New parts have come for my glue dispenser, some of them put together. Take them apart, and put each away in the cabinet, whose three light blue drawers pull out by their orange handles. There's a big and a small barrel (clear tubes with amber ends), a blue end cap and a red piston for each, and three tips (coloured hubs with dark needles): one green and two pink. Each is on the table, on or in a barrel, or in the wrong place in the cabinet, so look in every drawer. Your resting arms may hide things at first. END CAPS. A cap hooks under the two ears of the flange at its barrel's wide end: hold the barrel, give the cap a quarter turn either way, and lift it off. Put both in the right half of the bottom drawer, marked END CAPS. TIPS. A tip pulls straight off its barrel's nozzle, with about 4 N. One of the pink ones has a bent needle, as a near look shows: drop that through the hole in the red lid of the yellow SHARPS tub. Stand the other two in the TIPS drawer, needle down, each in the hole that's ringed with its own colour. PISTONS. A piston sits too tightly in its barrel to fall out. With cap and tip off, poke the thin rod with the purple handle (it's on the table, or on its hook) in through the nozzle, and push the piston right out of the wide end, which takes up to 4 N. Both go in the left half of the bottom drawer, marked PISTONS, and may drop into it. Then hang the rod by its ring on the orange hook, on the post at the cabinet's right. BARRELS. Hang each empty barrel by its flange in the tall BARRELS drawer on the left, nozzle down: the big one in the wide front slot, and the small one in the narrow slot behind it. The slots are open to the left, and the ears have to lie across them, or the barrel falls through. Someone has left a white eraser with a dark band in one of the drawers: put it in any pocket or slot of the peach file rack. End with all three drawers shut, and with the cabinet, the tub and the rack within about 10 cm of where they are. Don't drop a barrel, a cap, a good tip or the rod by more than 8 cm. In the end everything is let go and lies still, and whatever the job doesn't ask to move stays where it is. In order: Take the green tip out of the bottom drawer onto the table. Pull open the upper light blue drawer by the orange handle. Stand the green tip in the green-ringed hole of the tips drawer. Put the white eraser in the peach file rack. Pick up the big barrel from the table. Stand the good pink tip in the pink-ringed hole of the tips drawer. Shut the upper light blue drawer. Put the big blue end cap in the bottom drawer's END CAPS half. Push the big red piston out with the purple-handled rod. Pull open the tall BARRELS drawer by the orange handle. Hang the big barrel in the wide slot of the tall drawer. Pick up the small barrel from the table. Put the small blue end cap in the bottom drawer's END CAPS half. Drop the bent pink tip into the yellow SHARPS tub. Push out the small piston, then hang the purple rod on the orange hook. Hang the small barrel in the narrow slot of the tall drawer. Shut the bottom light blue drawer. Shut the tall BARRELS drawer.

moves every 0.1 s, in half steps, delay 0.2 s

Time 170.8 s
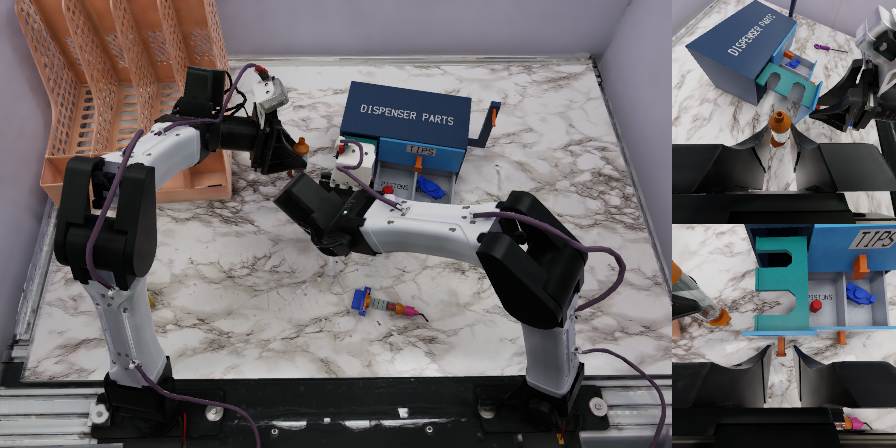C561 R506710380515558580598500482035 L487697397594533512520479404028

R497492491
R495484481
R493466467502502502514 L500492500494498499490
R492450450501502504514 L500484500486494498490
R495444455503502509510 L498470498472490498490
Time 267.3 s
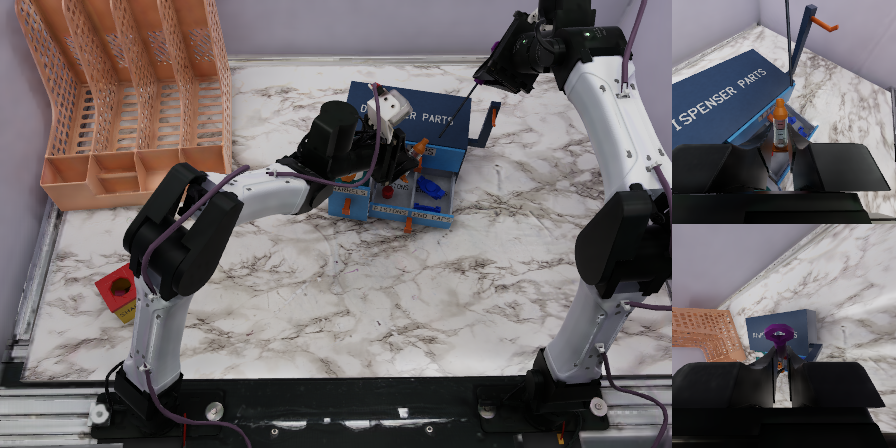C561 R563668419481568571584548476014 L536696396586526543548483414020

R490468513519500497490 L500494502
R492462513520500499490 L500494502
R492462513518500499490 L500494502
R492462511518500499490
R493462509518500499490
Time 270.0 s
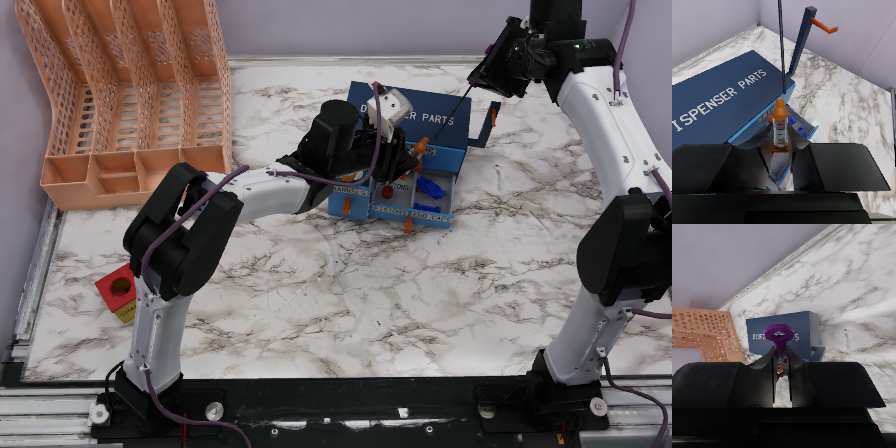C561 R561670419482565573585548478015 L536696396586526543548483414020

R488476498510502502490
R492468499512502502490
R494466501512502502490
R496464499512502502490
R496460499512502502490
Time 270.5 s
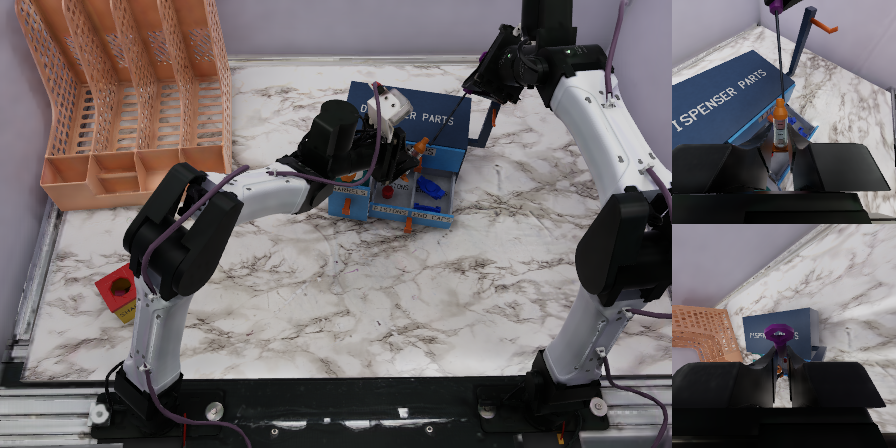C561 R559673418482566572585547478015 L536696396586526543548483414020

R496460499512502502490
R496460499512502502490
R494462499512502502490
R496466499510502502490
R498478500506502501490
R498494502
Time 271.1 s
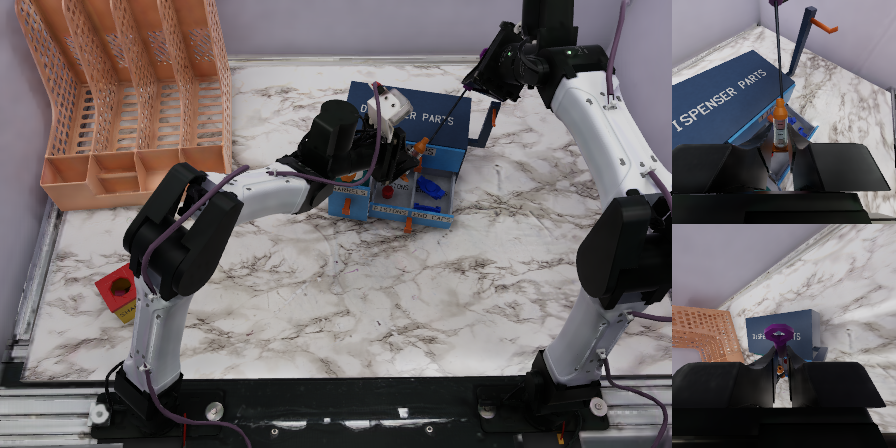C561 R559670418482564575585548479015 L536696396586526543548483414020

R500506502
R500508502
R500508502
R500508502
R500508502
R500508502
R500508502
R500508502
R500508502
R498508502
R496508501
R494510499
R493510495
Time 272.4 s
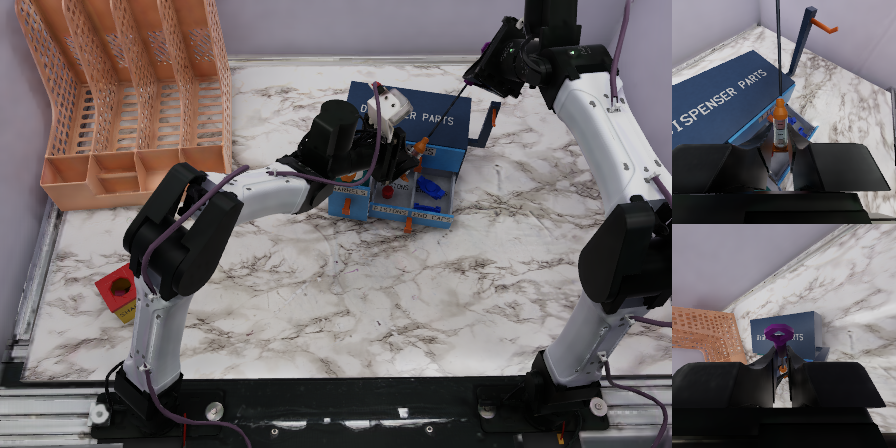C561 R558668418482562576585549480015 L536696396586526543548483414020

R491512493
R491516491
R493514491
R497506493
R503496496
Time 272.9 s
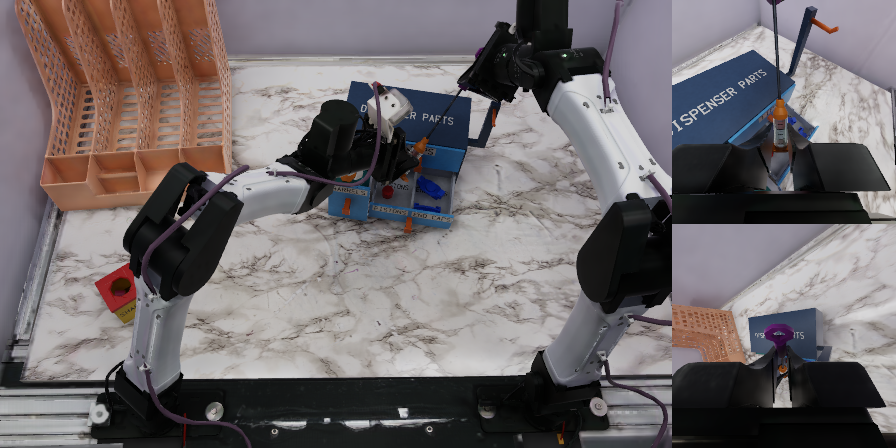C561 R556671418482564575585549479015 L536696396586526543548483414020

R505492497
R505490497
R505490497
R505490497
R505490497 L502496498
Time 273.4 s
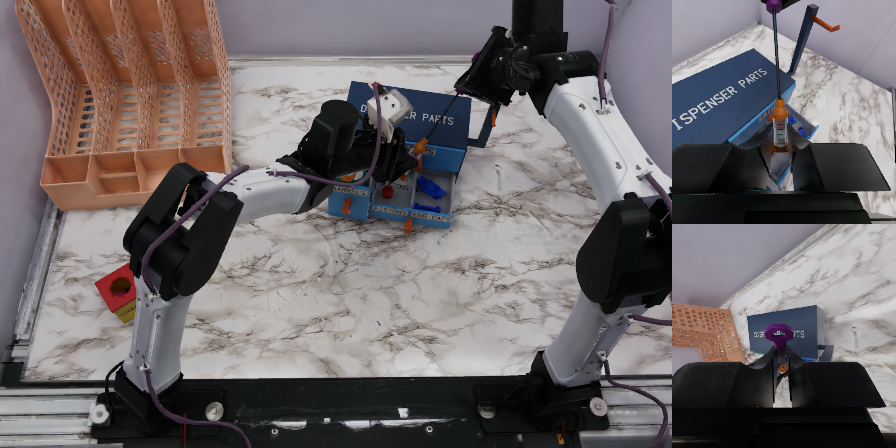C561 R556672417482564574585549479015 L535696396586526543549483414020

R505490497 L502496500
R504490499 L502496500
R504490499
R504494499
R502496498
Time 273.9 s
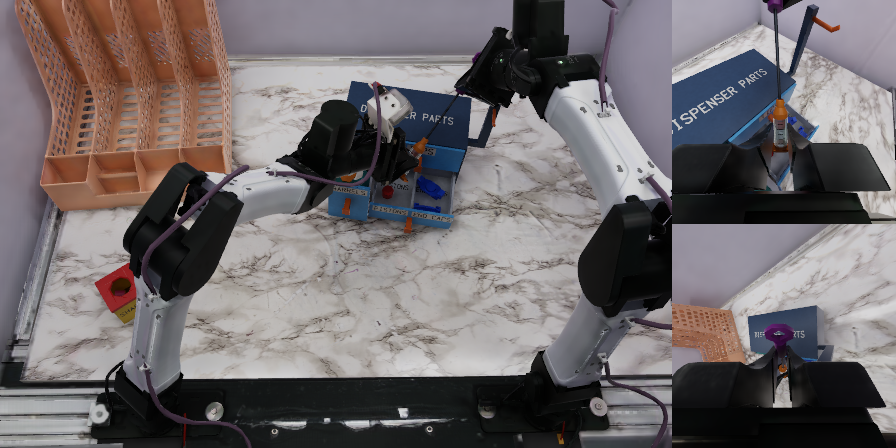C561 R556672417482563576585549479015 L536696396586526544549483414020

hold
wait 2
R498504498
R495508495
R488518488
R480526483
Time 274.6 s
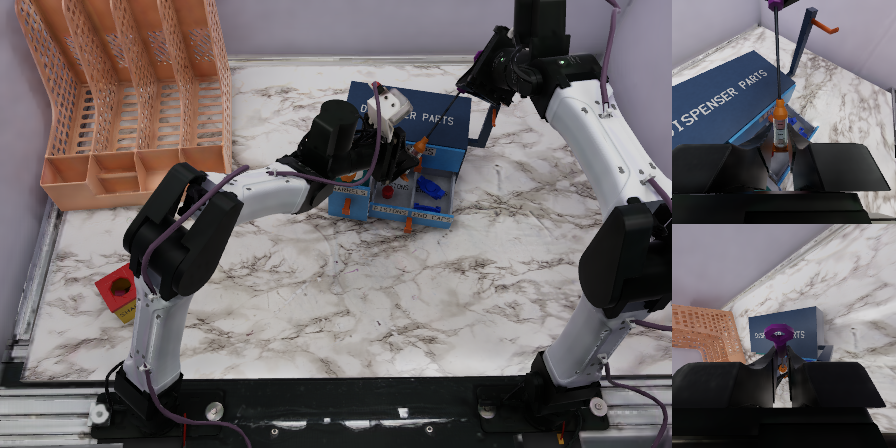C561 R556671417482562576585549479015 L536695396586525544548483414020

R475534480
R475536482
R475536482
R473538482
R473538482
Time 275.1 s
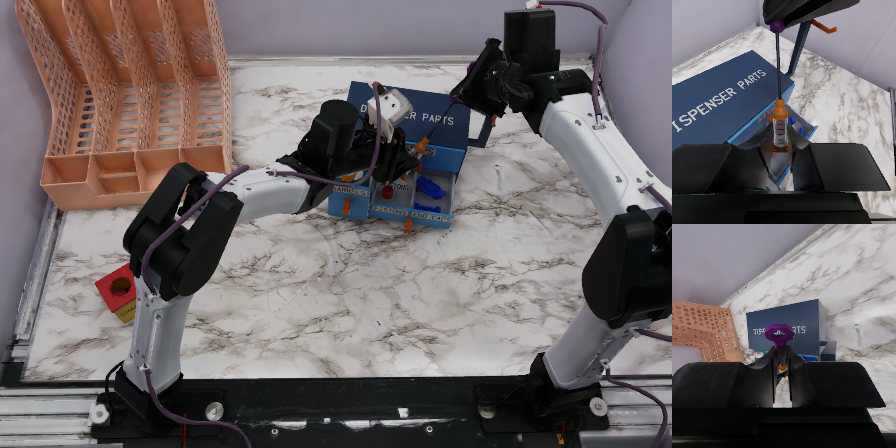C561 R553675414483562577585549480015 L536695396587525543548483414020

R473540480
R473538482
R475538480
R478532484
R482528487
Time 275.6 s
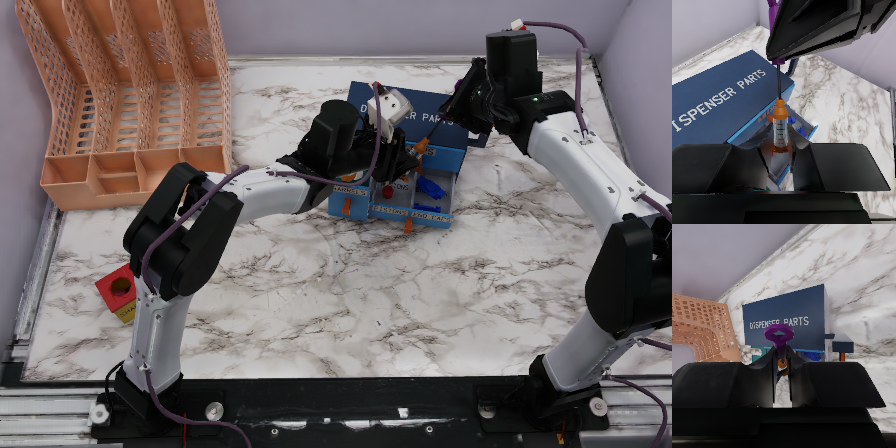C561 R549680410483562577585548480015 L536696396587526543548483414020

R489516494
R494510497
R496506499
R496506499
R503498505
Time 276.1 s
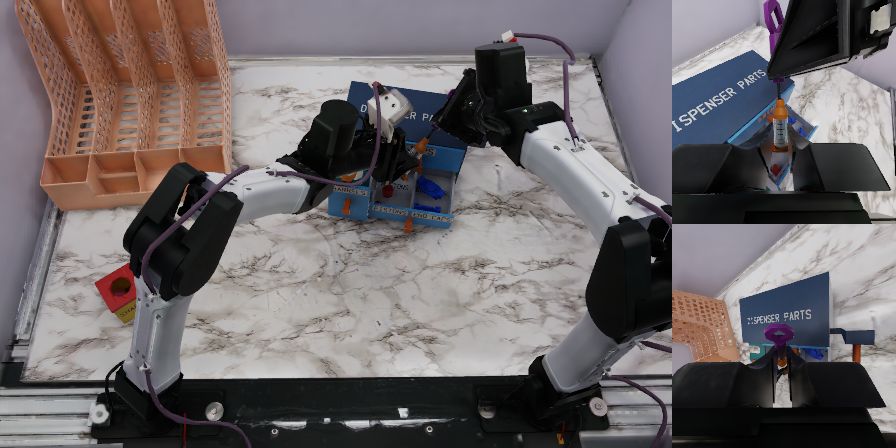C561 R546683408482562576585548480015 L536695396587526543548483414020

R511490510
R525470522
R535450534
R545434546
R547440548496496501490 L498506498
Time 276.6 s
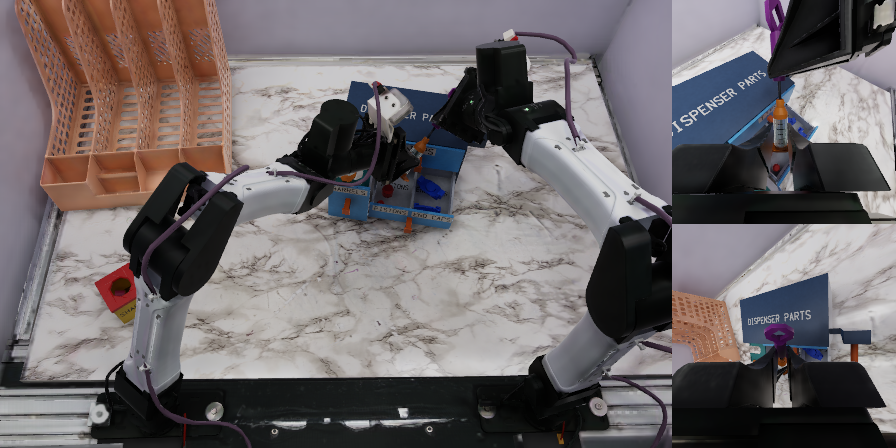C561 R548681409483562577585548480015 L536695396587525543548483414020

R542456543490492502490 L499508496
R536464540490490502490 L499510494
R529474533490490502490 L499510494
R521484523490490502490 L499508494
R507504509488490502490 L499508494
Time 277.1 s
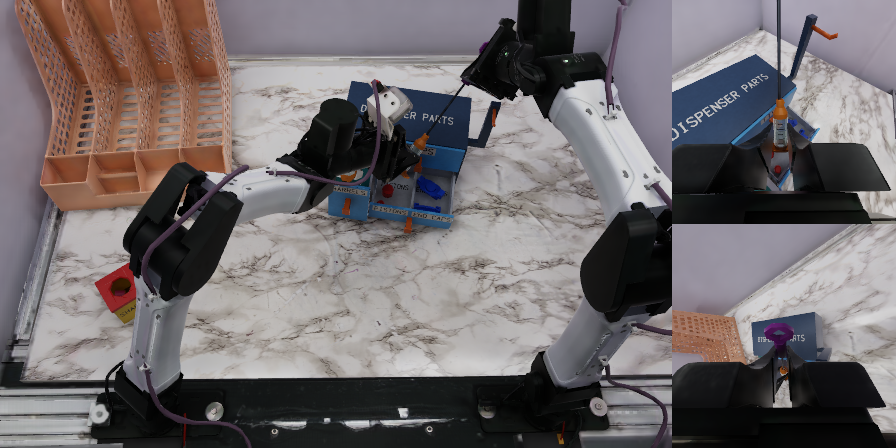C561 R558666419486559580585549479014 L536694397586524545549484414020

R500518502488490502490 L499508494
R496528499488492502490 L499508494
R496524501490492502490 L499508496
R497522504490494502490 L499506496
R497522506491492503490 L500504498
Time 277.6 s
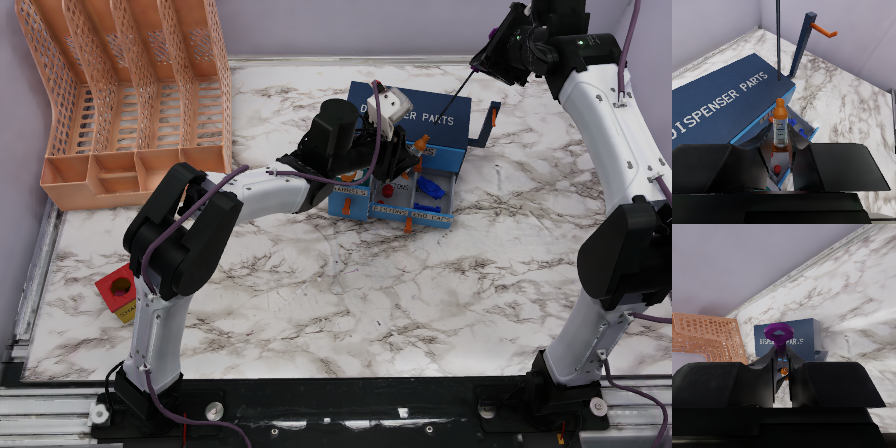C561 R560662420485559579585549479015 L536695397586525544548483414020

R497520506491494503490 L498504498
R498512502496496501490 L498504498
hold
R498490500
R500488500
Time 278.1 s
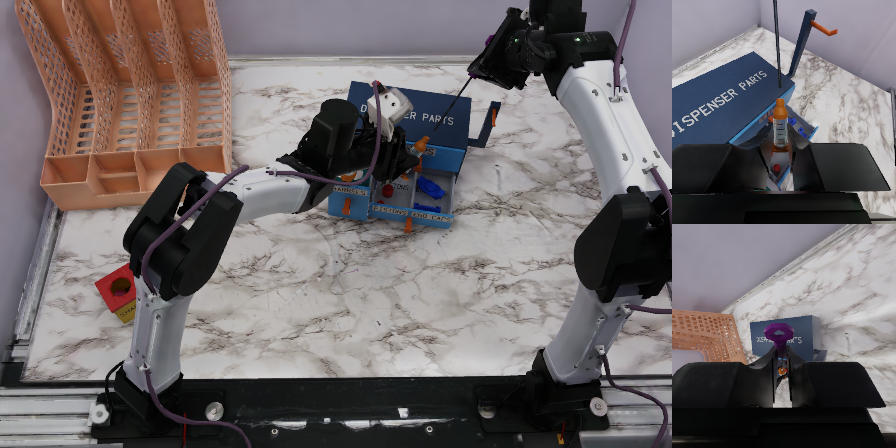C561 R560666421482563575585548479015 L536695397586525543548483414020

R500490500
R500494500
R500494500
R500494500
R500496500
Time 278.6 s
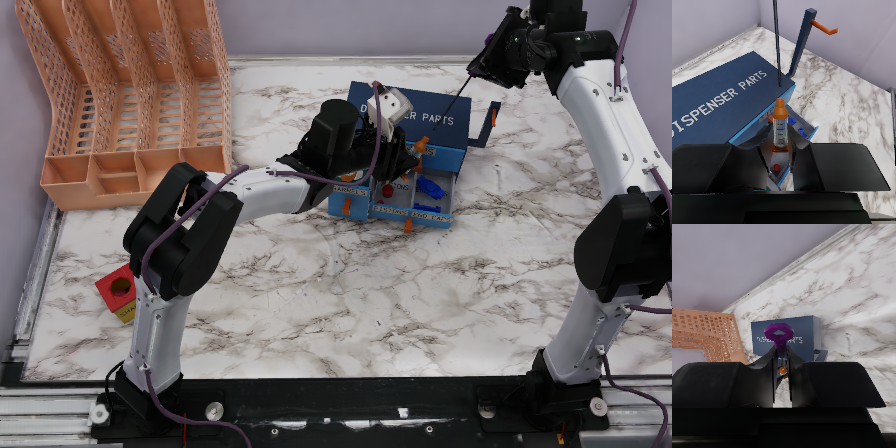C561 R560666421482563576585549480015 L536695396586525543548483414020

R500496500
R500496500 L502496502
R502478488505500497490
R502464476507500493490
R503440458512500488490
R505420442515500482490
R506410434518500476490
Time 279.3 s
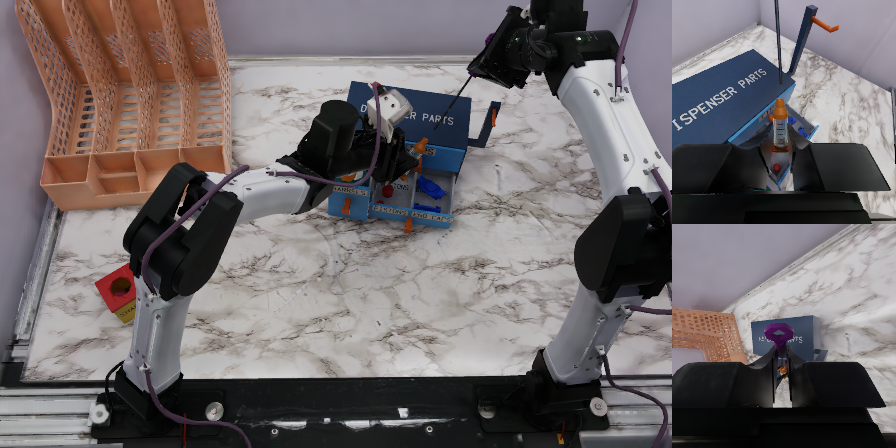C561 R560664420482562576585548481015 L536696396586526543548483414020

R504420426518500473490 L500492498
R506434424519502467490 L501486496504498501490
R507454432515504468490 L501484496
R511486429516508462490 L500472488506496503490
R515512429519510458490 L501466482505496505490
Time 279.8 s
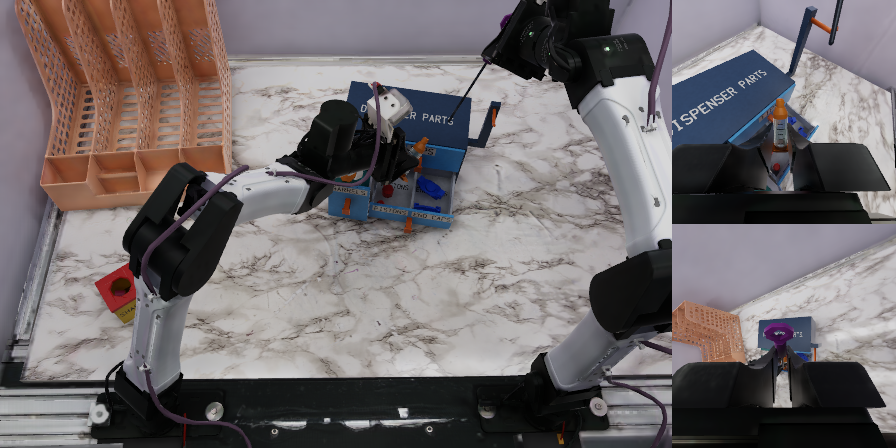C561 R560645408488552585591540489015 L536695396586525543548483414020

R518554434521512455490 L497464477507494507490
R521562445529514456490 L496466477507494509490
R522544473530514466490 L492484485504492511490
R521546493529516472490 L490496488502492512490
R519552505528516478490 L487506490502492514490
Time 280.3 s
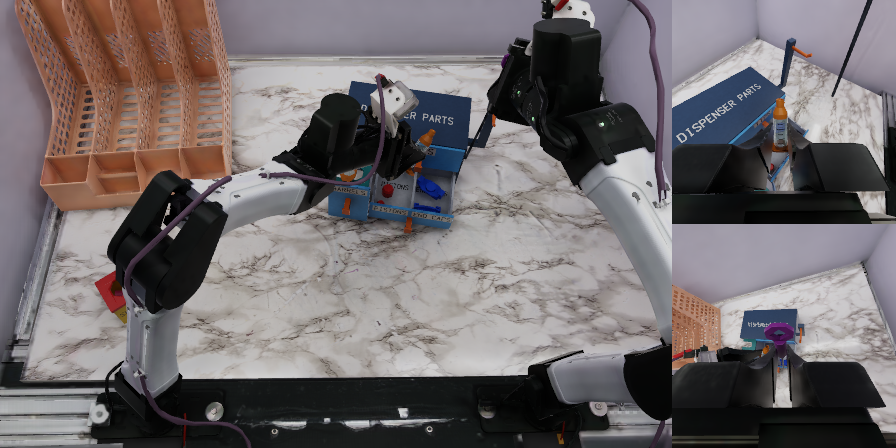C561 R560651392499544590598520491014 L537685392587522544548487413020

R516578501526514478490 L486506488502492514490
R514586500522512479490 L484500483504492513490
R514578504523512483490 L485496481504492513490
R511562510524512488490 L485498481504492511490
R511560510522512491490 L484500483504492513490
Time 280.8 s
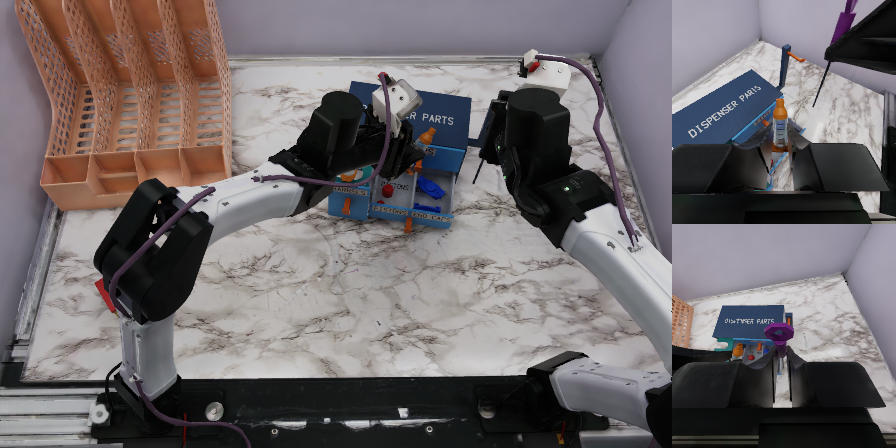C561 R563666389509534594599506488014 L535681389585524547550490414020

R508554511519510493490 L482506483504492513490
R508550511517508495490 L482510485502492512490
R505540509513506496490 L485514490502492510490
R502542510509506495490 L485514492502492510490
R502538510507506495490 L485514492502494510490
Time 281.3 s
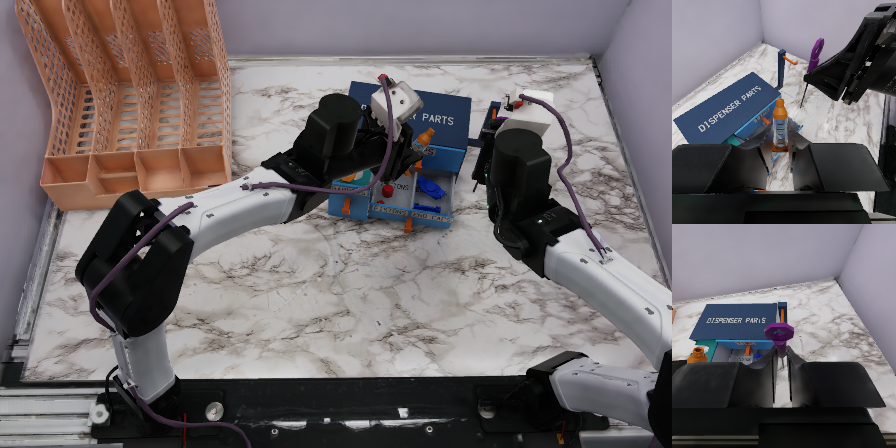C561 R564677390514524596599502485015 L534676386583524549552494415020

R504542511505506495490 L485516492502494510490
R505546507501504494490 L487512492502494510490
R505542505501504496490 L489512492502494510490
R506534503 L491516494500494510490
R507532505 L489518494500496510490
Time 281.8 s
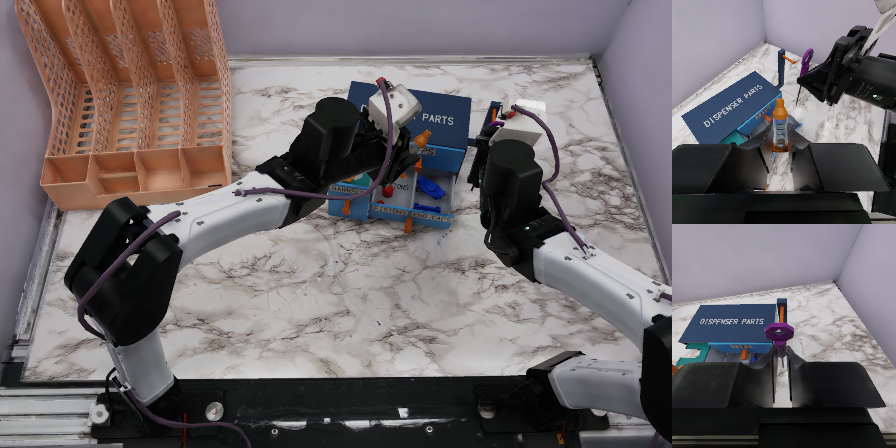C561 R564681392516520597599501484014 L532675384582525551554497416020

R509532509499504496490 L487520494500494510490
R508534511497504495490 L487520494501494508490
R507534507495504495490 L490518496501496508490
R510528502496504497490 L494518499501496508490
R510522500 L496518501499496506490
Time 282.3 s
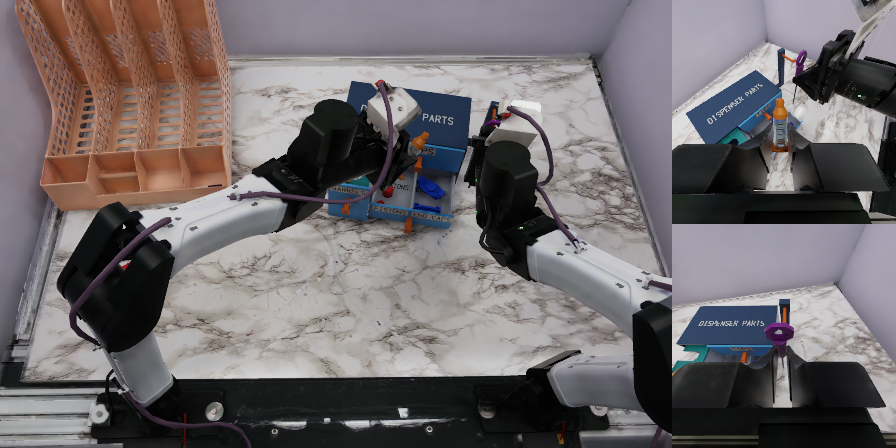C561 R564682394516518597599501484014 L531674382581526552554499416020

R510520500 L496518501499496506490
R510522498 L496518501499496506490
R509522497 L496518501499498506490
R509524497494502497490 L498516502
R507522497494502497490 L498510502
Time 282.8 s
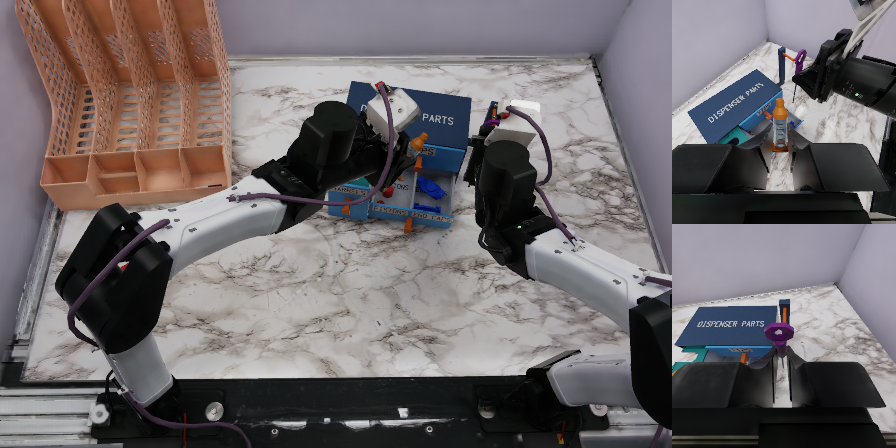C561 R564683395516518597599501483015 L530675382580526553555500417020

R505514497 L500508502
R502506498 L500506502
L502504500
L502504500
L502504500
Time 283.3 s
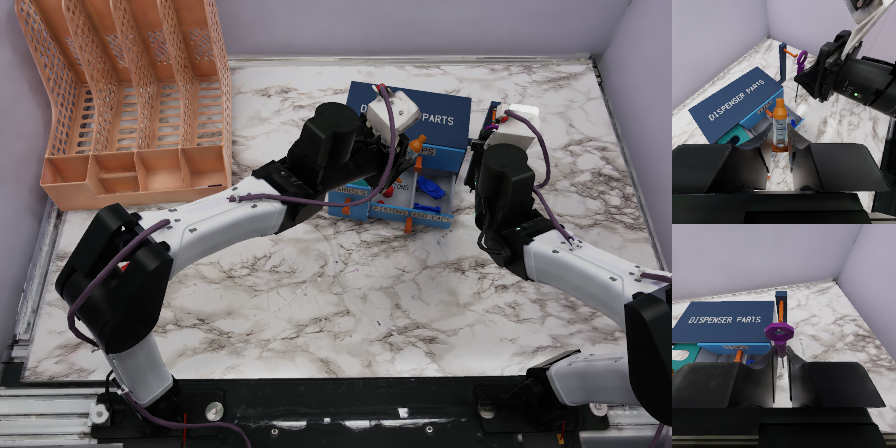C561 R565686394517520597598500482014 L530676382580528553556501417020

L502504500
L502504500
L502504500
L502504500
L502504500
L502504500
L502504500
R500500502 L500504500
R499502504
R501502506
R501502508
R501498508
R501492506
R501490508
R500488510
